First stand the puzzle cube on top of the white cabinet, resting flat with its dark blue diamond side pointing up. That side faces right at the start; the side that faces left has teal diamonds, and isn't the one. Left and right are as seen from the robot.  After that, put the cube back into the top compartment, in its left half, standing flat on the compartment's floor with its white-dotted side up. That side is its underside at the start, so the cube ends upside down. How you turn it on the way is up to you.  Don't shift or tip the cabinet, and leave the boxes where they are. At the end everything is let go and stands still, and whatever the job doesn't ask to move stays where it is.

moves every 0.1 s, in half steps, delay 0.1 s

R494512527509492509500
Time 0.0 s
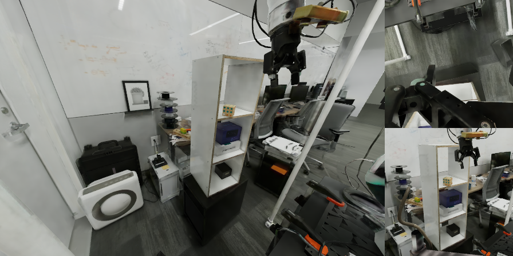C524 R579507353516596476405508469088e637428273

R486522555519482519500
R483534577528474526500
R486540585530470528500
R490540584533468530500
R490538582535468529500
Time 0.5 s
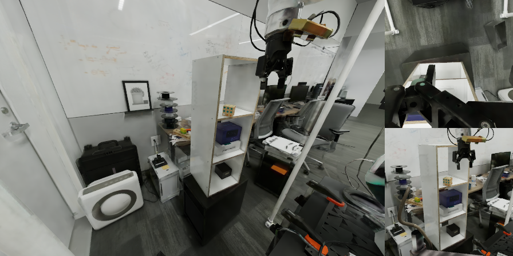C524 R574513367504600492410500457088e637428273

R489536580537468531500
R487534577537468531500
R484534573535468531500
R480532570533468534500
R476532570533466534500
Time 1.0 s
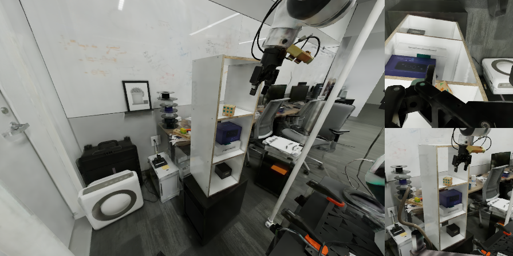C524 R571520384485598513420496440088e639428275

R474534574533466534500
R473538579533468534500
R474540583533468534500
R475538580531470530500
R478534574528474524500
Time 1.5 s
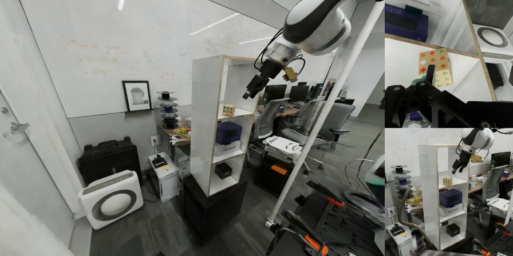C524 R566526399460588527435493425088e639428282

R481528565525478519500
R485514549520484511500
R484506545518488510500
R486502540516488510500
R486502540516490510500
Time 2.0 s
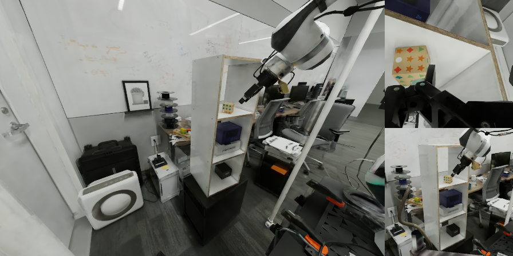C524 R564531406449580531443495418088e636428290

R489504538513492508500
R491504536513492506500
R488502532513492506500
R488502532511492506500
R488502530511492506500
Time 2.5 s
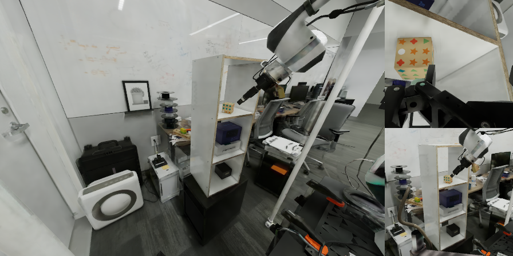C524 R564532411443575534447499415088e633429294

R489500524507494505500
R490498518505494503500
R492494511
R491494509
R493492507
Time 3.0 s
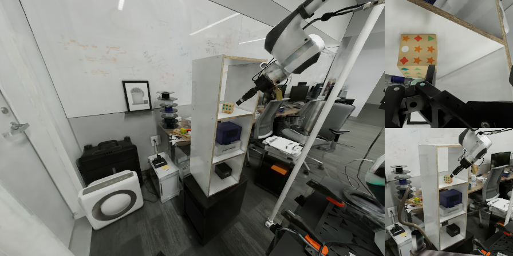C524 R563533413442574534449500414088e631429295

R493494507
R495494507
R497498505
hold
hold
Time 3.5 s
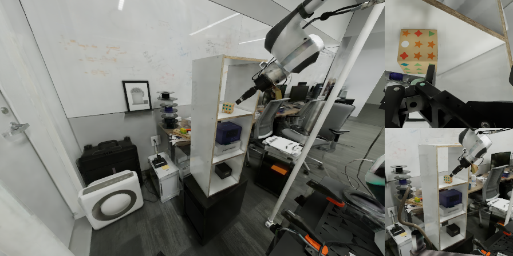C524 R562532414441573534450500414088e630429296

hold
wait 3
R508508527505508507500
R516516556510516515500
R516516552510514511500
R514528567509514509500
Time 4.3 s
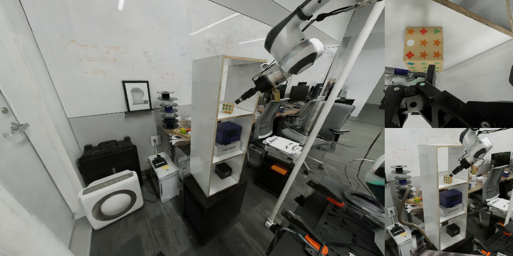C524 R564533418439568540445499416088e628430298

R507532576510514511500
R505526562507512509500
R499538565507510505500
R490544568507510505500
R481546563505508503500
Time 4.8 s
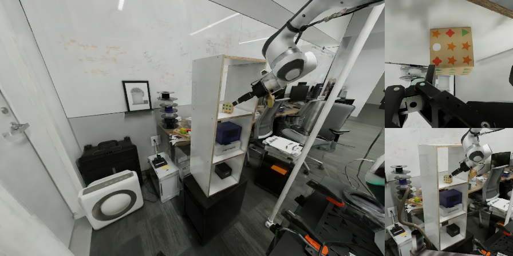C524 R563537428437561548439499421088e619433305

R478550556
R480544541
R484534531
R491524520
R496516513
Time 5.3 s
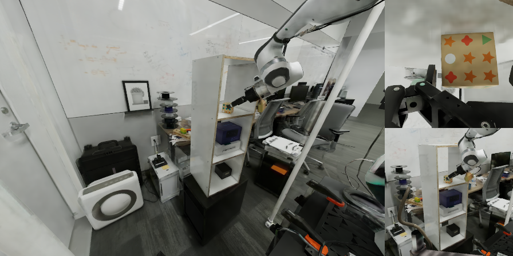C524 R559543436438561550438501422088e610438311

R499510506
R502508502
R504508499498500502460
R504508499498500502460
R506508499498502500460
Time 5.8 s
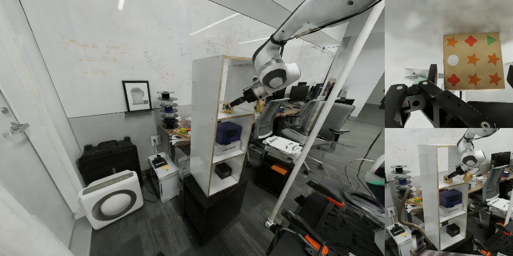C524 R558544437438560550438500422074e609439312

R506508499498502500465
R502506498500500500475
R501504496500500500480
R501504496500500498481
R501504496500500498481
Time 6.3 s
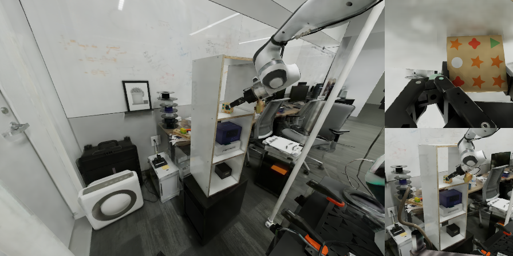C524 R559544437438560550437500422059e611438312

R501504496
R501504496
R501504496
R501504496
R510480482
R520454471500502498490
R536422444500506498490
R549390420498510500490
R552362399499514506490
R534382412499510508490
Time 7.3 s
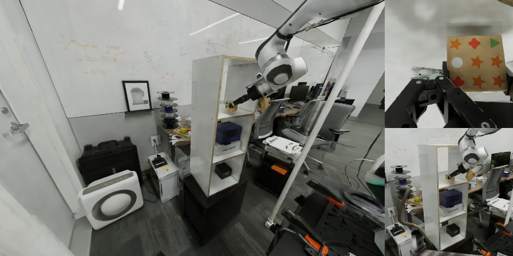C524 R566534430444562554433504426058e620434304

R535382404499510510490
R538384401497514508490
R542374397497520508490
R534368400497522508490
R522386418499518510490
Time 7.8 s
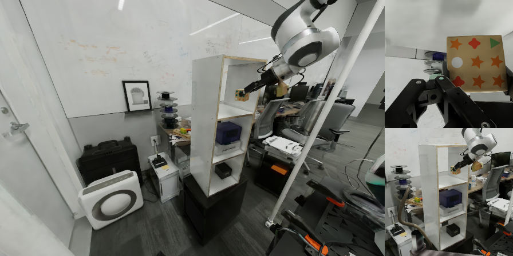C524 R572517418450563559426503433058e636429289

R525390424499520510490
R526420442499518508490
R530410443499522506490
R526430456499520506490
R525408450499526506490
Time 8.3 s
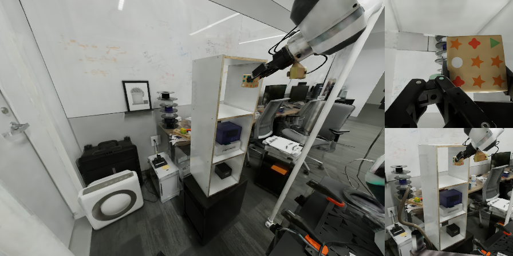C524 R575500409456560566418503443058e641429269

R519386451497530507490
R517362451497538505490
R509348466496544503490
R502342484496548503490
R485354522496548503490
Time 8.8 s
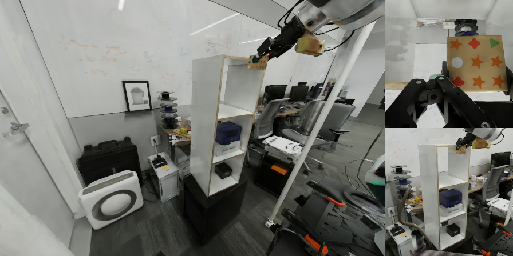C524 R574475403472559575407502463058e624435249

R470368555496548503490
R463410580496540503490
R461444595495532505490
R465466596495524507490
R475476578495518507490
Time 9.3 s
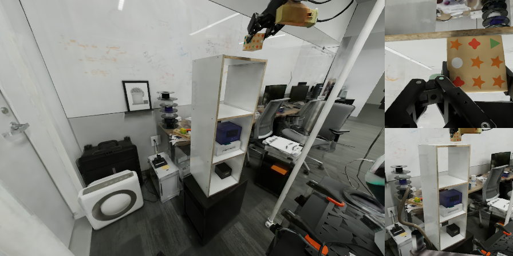C524 R567464414487559580402503482058e607438250

R481486565495512507490
R485494551497510507490
R486498542499508506490
R487498536499508506490
R491492534501506506490
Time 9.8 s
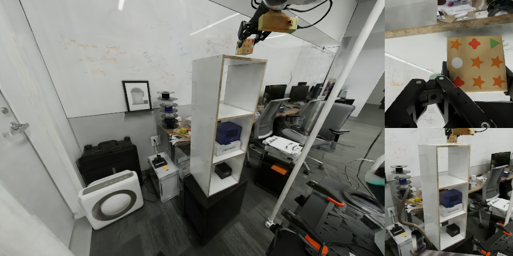C524 R563468423490561578401502486058e603436261

R492488531503506504490
R496484529503506504490
R496484527503506506490
R496484527503506506490
R496486525503506506490
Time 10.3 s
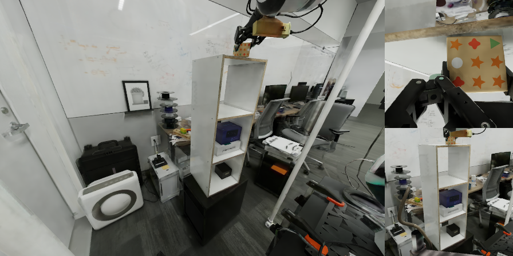C524 R562469426490561578401502486058e602436264

R499484520503506504490
R502484516503506504490
R504484512503504504490
R503484510501504504490
R503484510501504504490
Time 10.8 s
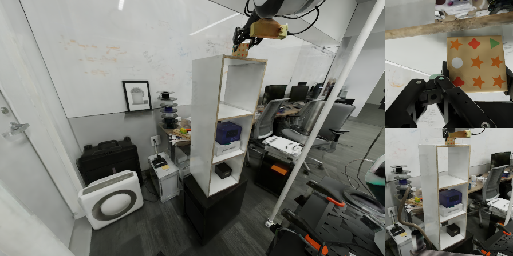C524 R561470427490561579401502487058e602435266

R503484510501504504490
R503484510
R503486508
R503488504
R502492500
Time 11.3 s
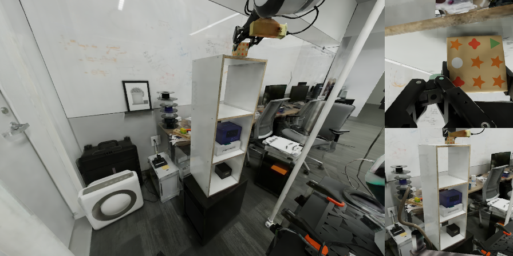C524 R561468429490560579401500488058e602435267

R502496498
R504498497
R504500497
R503502495
R503502495
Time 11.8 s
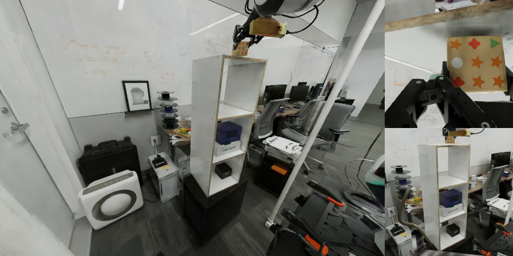C524 R561467429490560579401500488058e602435267

R501502496
R501502496
R501502496
R499502496
R499500496
R499500496
hold
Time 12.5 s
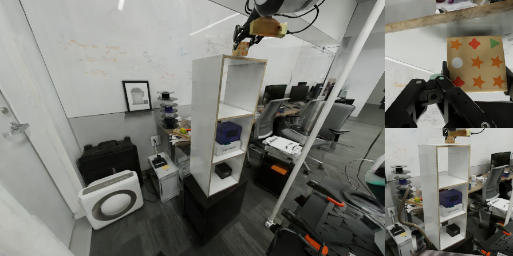C524 R561468429490561579401500488058e602435267

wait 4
R502508500
R502516500498500500490
R502516500498500500530
R500512500498500500530
R498508500498500500529
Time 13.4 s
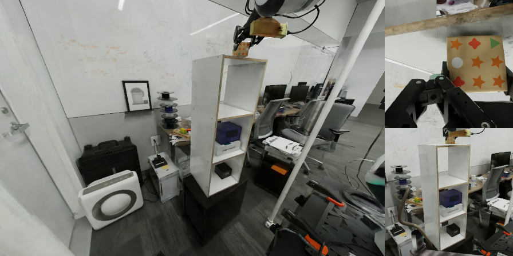C524 R562468428491561579401500488072e602435267

R498506500498500500520
R498506498498500500511
R498504498
R503486479489508508500
R510466460480514515500
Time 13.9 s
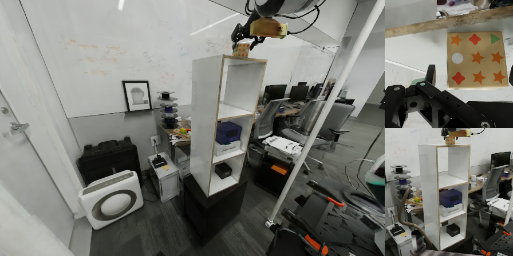C524 R563469427492564577400499490088e603435266

R510456458473522524500
R507454467470526529500
R503466479466528533500
R501476492462528534500
R503482504463526536500
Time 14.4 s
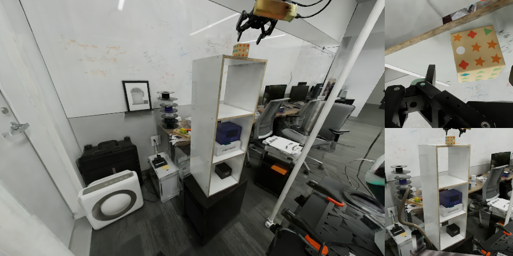C524 R566463420495576564402485511088e604434267

R500484512461526538500
R495488519461526538500
R491488523461526540500
R487488524461524540500
R487486524461524540500
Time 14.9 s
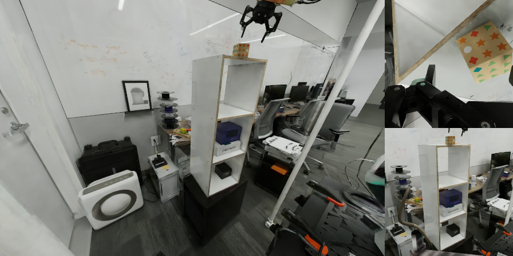C524 R569462420492587548409474532088e608432275

R487486524461524540500
R490484526461526540500
R494482527461526540500
R496480527461526540500
R496476525462526542500
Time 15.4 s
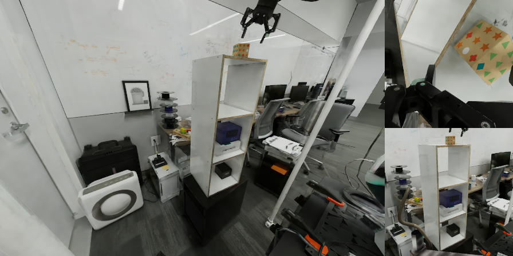C524 R570463422483594529423469556088e618431291

R496474525462526542500
R495474523462526544500
R493478523460526544500
R491482522460526544500
R491484522460526542500
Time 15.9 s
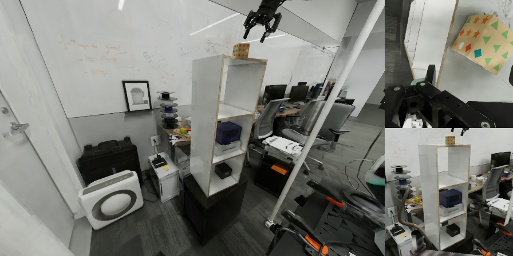C524 R572461424468594512442470576088e634433308

R491484523461526540500
R493484521461528540500
R491484520461528540500
R488484518460528542500
R488482516460528542500
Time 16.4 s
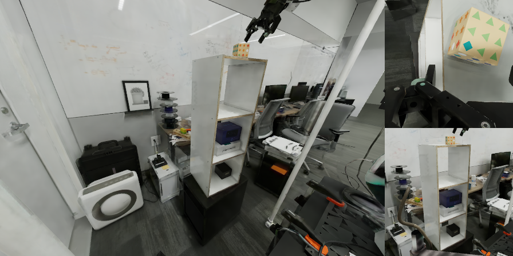C524 R572462427450587498465482592088e643439320

R488482516460530542500
R488484514459530540500
R488484512459530540500
R491482509472522530500
R495484509483514523500
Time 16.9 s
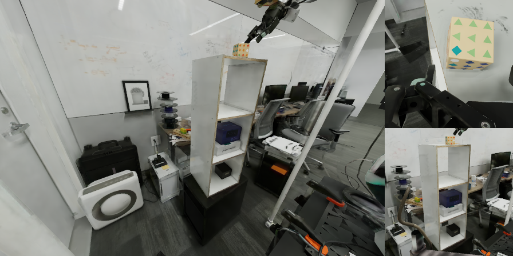C524 R571462429435575490481497598088e646442324

R497486507492508515500
R495486505496506511500
R495486505497504510500
R497488507497504510500
R499490506499504508500
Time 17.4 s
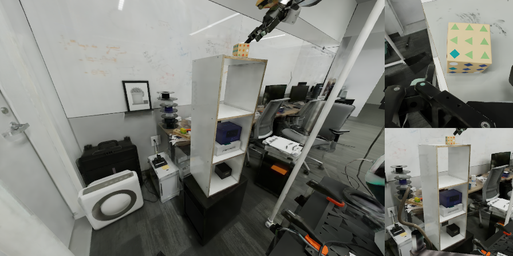C524 R570461428432572488483500599088e647442325

R501494508499504506500
R499498508
R499500504
R496502503
hold
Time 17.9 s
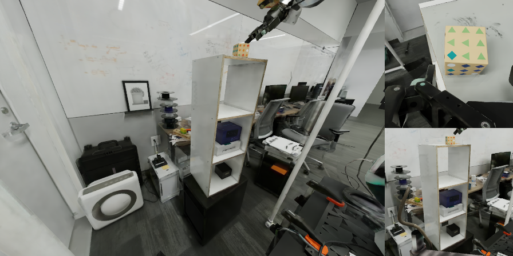C524 R571460429430570489485500599088e648442325

hold
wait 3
R479520493
R458540488
R460540486
R459544484
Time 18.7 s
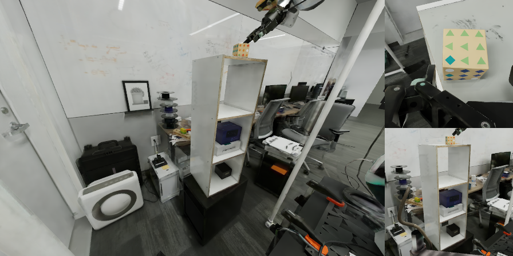C524 R566465429429569489486502599088e647442324

R463542485503498495500
R472534486505498495500
R476528487506498497500
R484516490506498497500
R491510491506498497500
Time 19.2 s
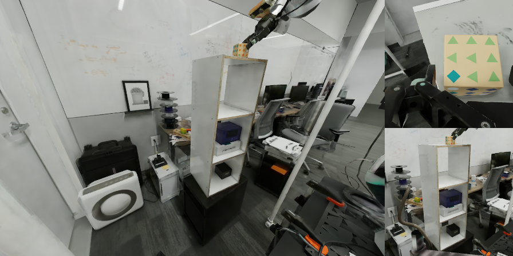C524 R561470428429569489486502599088e646441323

R497504492506498497500
R499500494506498497500
R501500494506498497460
R501500494506498497460
R501500494504498497460
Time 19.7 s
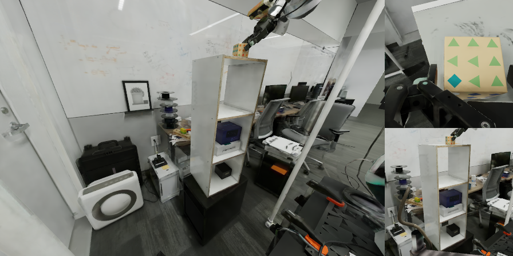C524 R560471428429570489486501599074e646440322

R501500494502498498465
R499500496502498500475
R500500498500498500481
R500500500500500500481
R500500500498500500481
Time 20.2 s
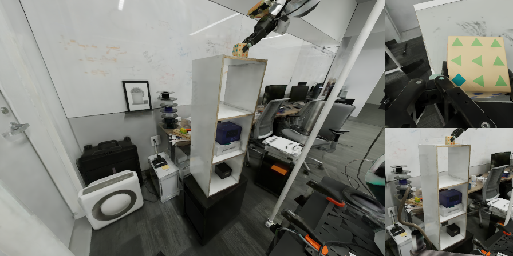C524 R560471427430571490486500599058e644439320

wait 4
R502480500507500493490
R502458500514500484490
R504452499524500470490
R506450497530500459490
R507460495532500453490
R509470495531500449490
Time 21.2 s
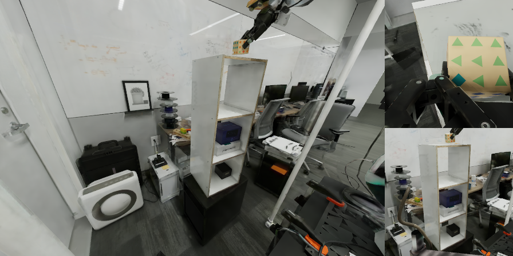C524 R560465427440580499484489598058e640437317

R516478498529500447490
R518482501527500448490
R519484503525500448490
R519486505525500448490
R517488506523500448490
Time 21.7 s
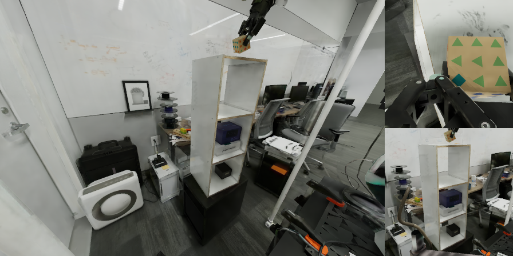C524 R560464426469594514476478594058e633435313

R517488506521500448490
R517488508519500449490
R516488510517500449490
R512492512515500449490
R506496515513500450490
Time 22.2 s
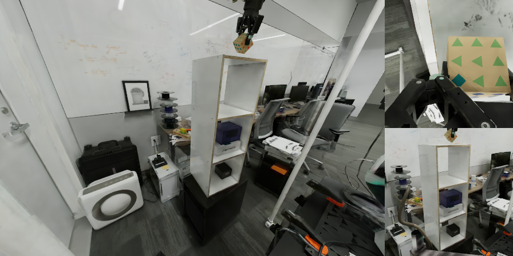C524 R563463424505596527464476590058e625436314

R503500520511500450490
R501504522509500450490
R499508522507500450490
R497510523505502451490
R497514523503502451490
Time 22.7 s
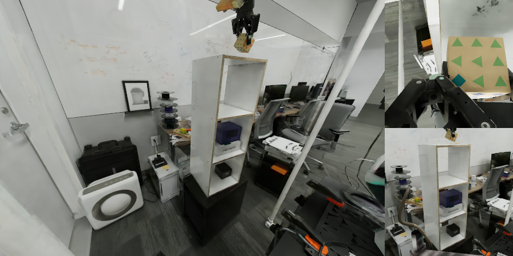C524 R564464425537587533456485588058e616440319

R495516523501502449490
R495518521498500460490
R493520519497500468490
R497520519496500474490
R500516516497500476490
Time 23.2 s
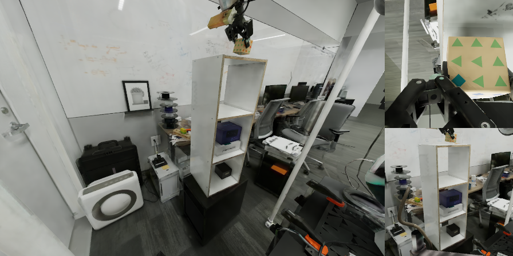C524 R564468426556576533454495589058e608446324

R498516514497500476490
R496510513497500482490
R494506511500500488490
R493502509499502492490
R497498508
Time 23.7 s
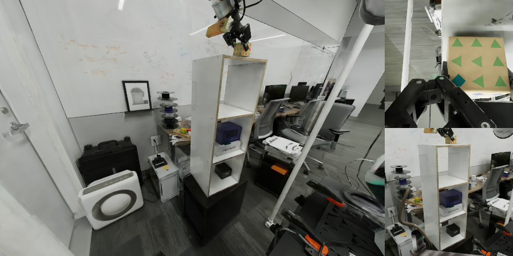C524 R564470427561572532454499589058e604449326

R495496509
R495498509
R493502507e485512508
R495504505
R499502504
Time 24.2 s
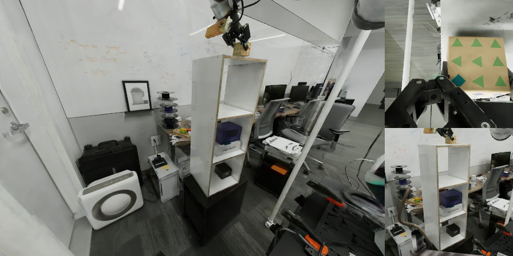C524 R564470427563571532454501589058e602451327

hold
R502496500
R502496498
hold
hold
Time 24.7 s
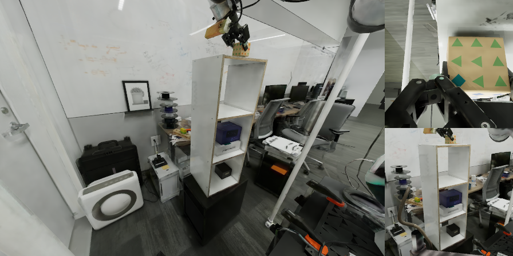C524 R564469428563571532454501589058e601452327

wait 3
R502504498502498502490
R502508498
R502510498504498501530
R502508500505500503530
R500506500505500503529
R500506500503500506520
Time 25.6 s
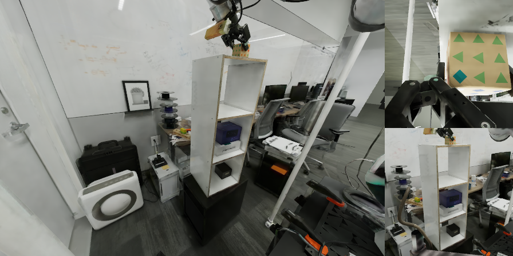C524 R564470428564570532454501589081e602451327

R498506500503500506511
R496504501503500506500
R496508499499496520500
R495508497493494535500
R499506496491494546500
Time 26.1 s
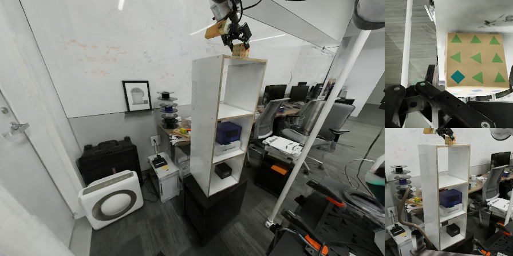C524 R563471428555577532453497588088e606448326

R505498495489496550500
R503498493487496552500
R499502492487496550500
R495504493485496551500
R495506493483494549500
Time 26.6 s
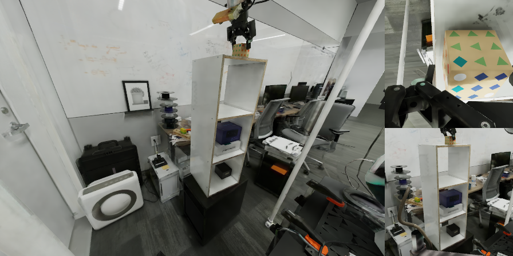C524 R563470428528592526454489588088e617443324

R495504495481494549500
R495502497481492549500
R495502497479492550500
R495500497479492548500
R495498497479494548500
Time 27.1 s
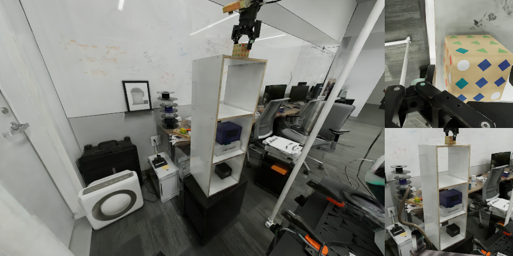C524 R563471428496599513456487589088e627441323

R493498497477494548500e535502505
R490498499475492550500
R490496501475492550500
R491498505475492548500
R491498507473494548500
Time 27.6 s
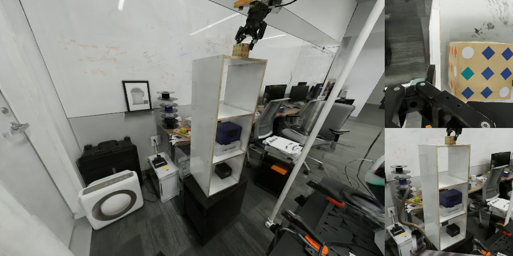C524 R563471426465594495458489590088e634442326

R489496508471492549500
R489492506469492551500
R488488504465490552500
R492484501463490552500
R494482501463490550500
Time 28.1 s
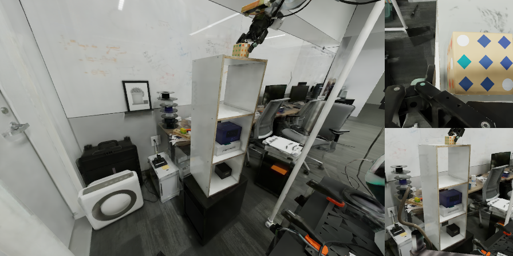C524 R562473426444580479458495591088e640447332

R496482503463488550500
R498480502473490538500
R499480504482492527500
R500478502490496516500
R500476500496496511500
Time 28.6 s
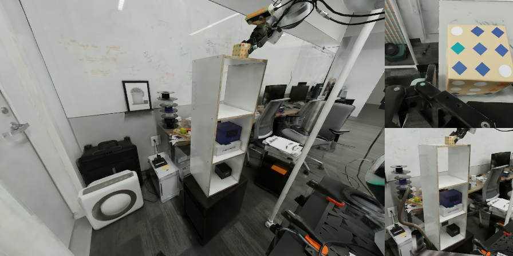C524 R561473427431564466456500590088e644454339

R500478498497498507500
R502480498497498507500
R502486500497498505500
R502494502
R499500504
